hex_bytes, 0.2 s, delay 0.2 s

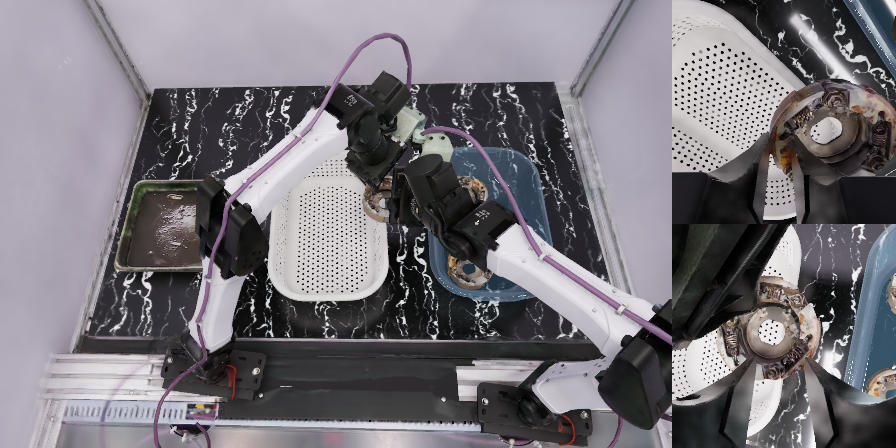R 89 754 451, -26 59 76, 96 21 16, 41. L 38 779 512, 28 93 22, 70 -5 -71, 18. Camera 973, -4 88 48, 100 4 0

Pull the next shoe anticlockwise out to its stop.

8057FD80B7ED7F580984F8027FD80280A7FE7F4FFF
